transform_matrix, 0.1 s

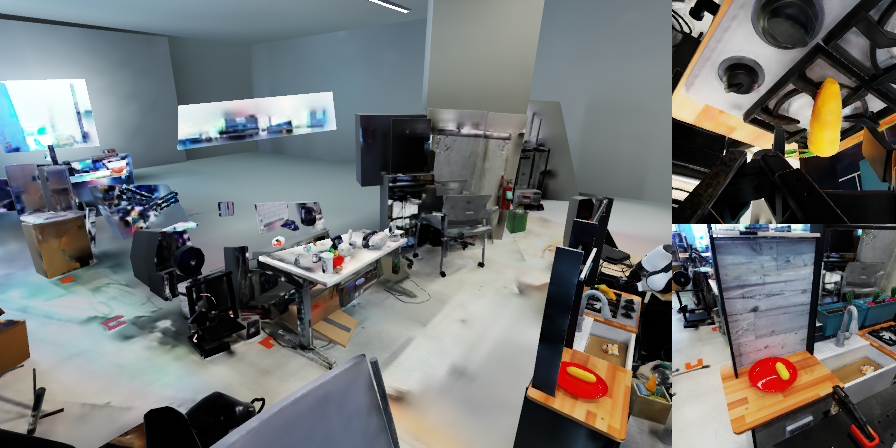R 582 -551 111, 36 -42 -83, 76 65 0, 59. Camera 553 1550 992, 65 -69 -33, -73 -69 0
matrix: -0.544 0.758 0.360 0.582 0.633 0.652 -0.418 -0.551 -0.551 0.001 -0.834 0.111; gripper: 0.059

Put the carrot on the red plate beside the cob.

matrix: -0.553 0.741 0.381 0.600 0.609 0.672 -0.421 -0.553 -0.568 -0.001 -0.823 0.101
